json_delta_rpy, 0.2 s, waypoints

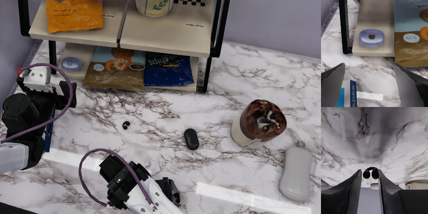R 214 -28 32, 6 -28 -96, 95 30 -2, 27. L 439 377 88, 97 14 -19, 14 -99 0, 80. Camera 156 -5 777, 38 10 -92, 25 -97 0

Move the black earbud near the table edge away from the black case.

{"right": {"position": {"x": -0.2, "y": -3.6, "z": -6.1}, "rotation": {"roll": -1.6, "pitch": -1.0, "yaw": -0.5}, "grip": 0.20}, "left": {"position": {"x": -0.1, "y": 0.0, "z": -0.1}, "rotation": {"roll": 0.1, "pitch": 0.1, "yaw": -0.1}, "grip": 0.78}}
